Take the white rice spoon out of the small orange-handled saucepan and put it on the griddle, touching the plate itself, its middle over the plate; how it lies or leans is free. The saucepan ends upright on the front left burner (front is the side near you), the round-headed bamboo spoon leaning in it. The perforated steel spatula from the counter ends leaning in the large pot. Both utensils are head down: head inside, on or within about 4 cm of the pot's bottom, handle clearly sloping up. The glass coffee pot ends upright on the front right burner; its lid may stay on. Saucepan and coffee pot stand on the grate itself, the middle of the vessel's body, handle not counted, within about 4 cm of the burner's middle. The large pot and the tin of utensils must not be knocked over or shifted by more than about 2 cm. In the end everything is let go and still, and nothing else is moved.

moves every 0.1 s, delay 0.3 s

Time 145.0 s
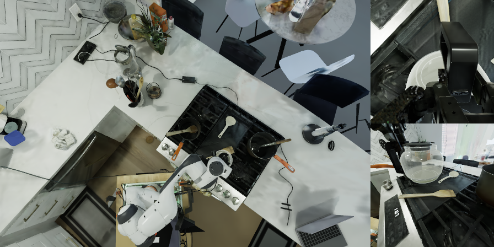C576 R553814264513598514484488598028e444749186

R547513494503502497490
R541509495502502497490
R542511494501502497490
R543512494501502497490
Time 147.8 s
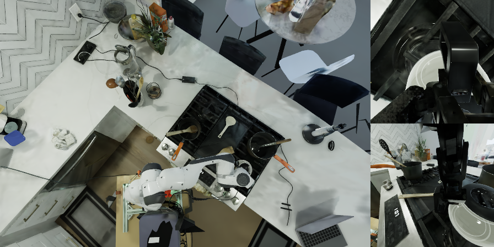C576 R590836251516598514494487599028e460755233

hold
hold
hold
hold
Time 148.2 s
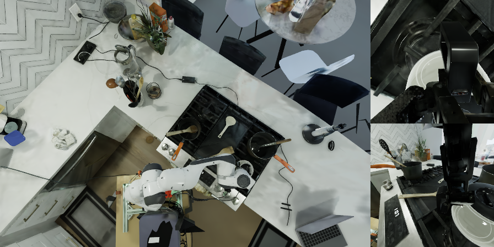C576 R591836251517598515494486599028e461755232

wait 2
R499507499498501500490
R499512499497501500490
R499517499495501500490
R498519499495501500490
R498516499496501500490
R497514499496502500490
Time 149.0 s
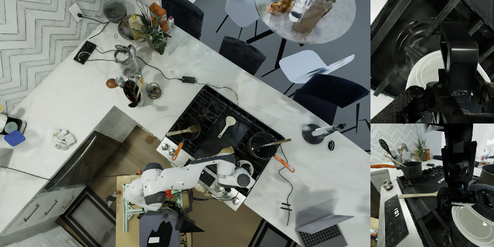C576 R592838251517598513494488599028e461756234

R496512498496502500490
R495512498496502500490
R495512498496502500490
R494512498496502500490
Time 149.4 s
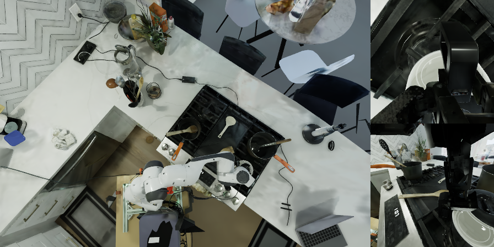C576 R593841251517598509494492599028e462757236

R494509498497502500490
R494506498498502500490
R494504498
R494502498
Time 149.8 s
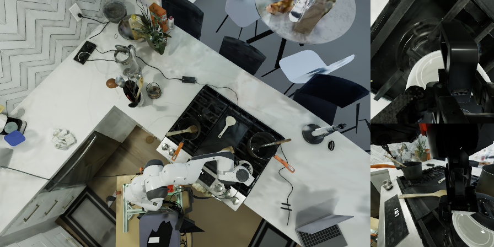C576 R593844251517598507493494600028e463758238

R493502498
R493502498
R493502498
R494500499
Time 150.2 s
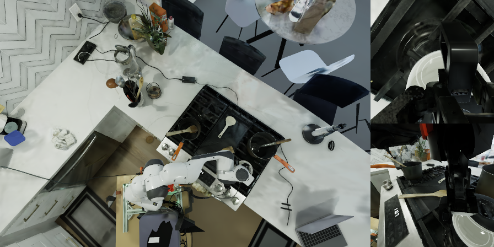C576 R593845251517598507494494600028e463759238

R494499499
R495499499
R496499498
R498499499
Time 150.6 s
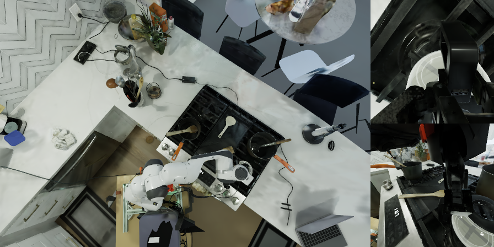C576 R592845251518598505495496600028e462758238

hold
hold
hold
hold
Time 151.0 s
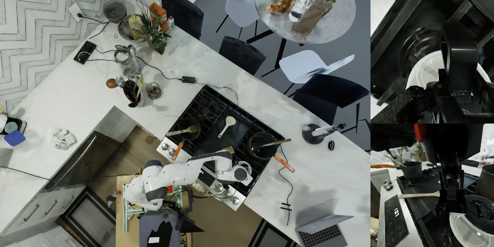C576 R591845251517598506495495600028e461757237

R502499500
R502499499
R502500499
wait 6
R502500500499500500525
R502499500499500500525
R502499500499500500525
R501501499499500501517
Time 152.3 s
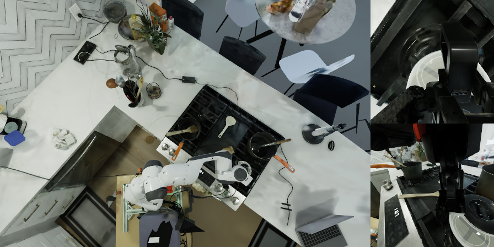C576 R591845251517598506495495600028e461757237

R499504498499500501508
R498505498
R498504498
R498503498
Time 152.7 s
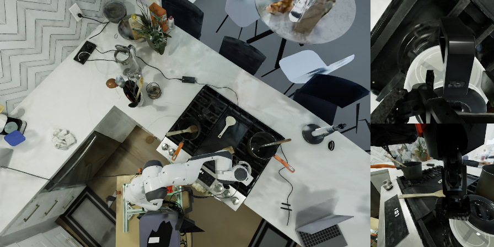C576 R592844251518598506495495600053e461757237

R498502499
R498500499
R498500500
R498500501
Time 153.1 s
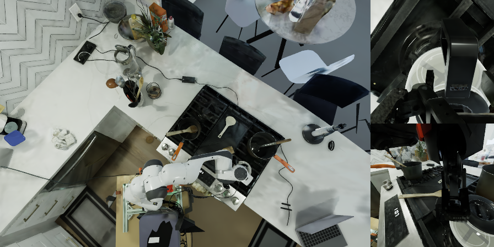C576 R592845251518598504495496600053e462758238

R498499501
R498499501
R499499501
R499499501
hold
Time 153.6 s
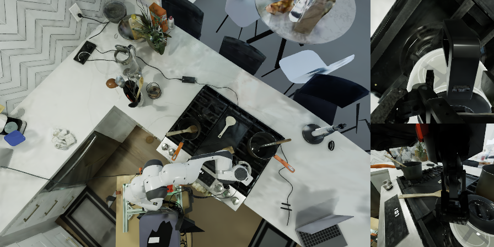C576 R592845251517598505495496600053e462758238

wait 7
R497490500
R496480500
R488464499
R481451498
R474449498
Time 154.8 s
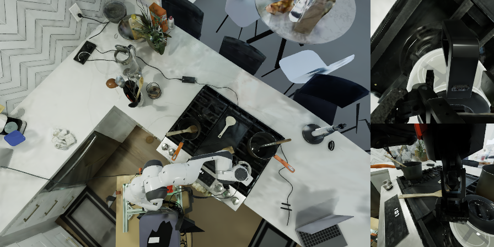C576 R591844251517598505495496600053e461757236

R470452500502502500500
R475469502503502501500
R482486504504502501500
R489500504503502501500
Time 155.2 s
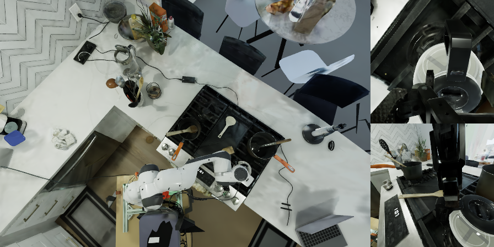C576 R587829248518598502494499600053e457753228

R493507503
R496508504
R498507504
R500505504
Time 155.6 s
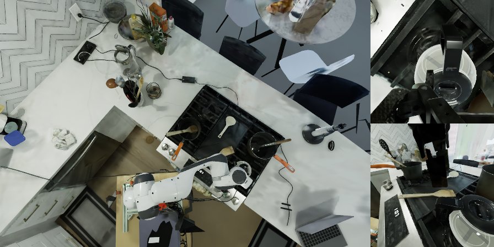C576 R583824248517598506494495600053e453750219

R502502501
R504500499
R504499498
R503499499
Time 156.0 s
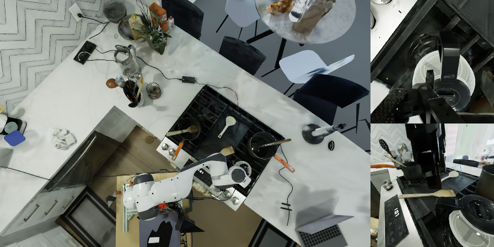C576 R581826250516599505495496600053e453749219

hold
hold
hold
hold
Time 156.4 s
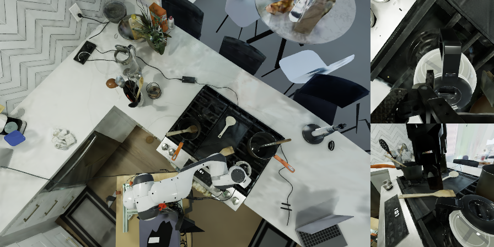C576 R582825249517598505496496600053e453749219

hold
hold
hold
hold
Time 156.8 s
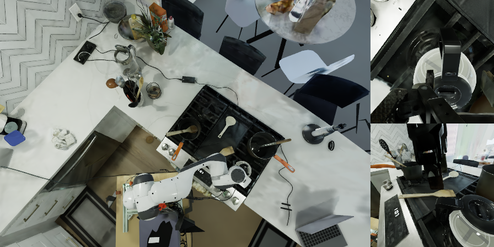C576 R582825249518598505496496600053e453749219

hold
hold
hold
hold
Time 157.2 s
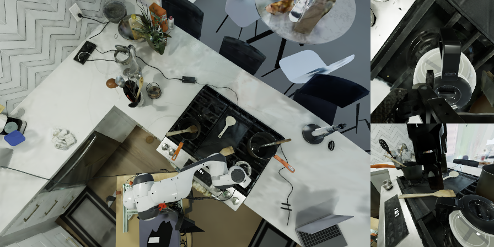C576 R582825249518598505496496600053e453749219

hold
hold
hold
hold
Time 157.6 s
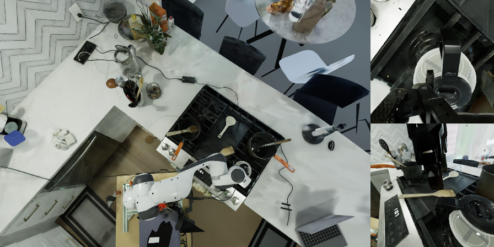C576 R582825249518598505496496600053e453749219

done
